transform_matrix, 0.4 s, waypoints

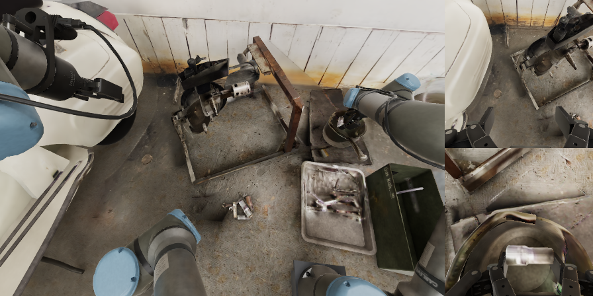R 730 -509 123, 9 33 -94, 97 -26 0, 64. L 372 340 617, 49 2 -87, 0 -100 -2, 88. Camera 73 0 939, 49 10 -87, 11 -99 -5
right matrix: 0.241 0.967 0.087 0.730 0.909 -0.257 0.330 -0.509 0.341 0.000 -0.940 0.123; gripper: 0.064
left matrix: 0.871 0.002 0.491 0.372 -0.007 -1.000 0.016 0.340 0.491 -0.018 -0.871 0.617; gripper: 0.088

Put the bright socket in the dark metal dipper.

right matrix: 0.240 0.967 0.087 0.729 0.908 -0.256 0.331 -0.508 0.342 -0.001 -0.940 0.088; gripper: 0.023
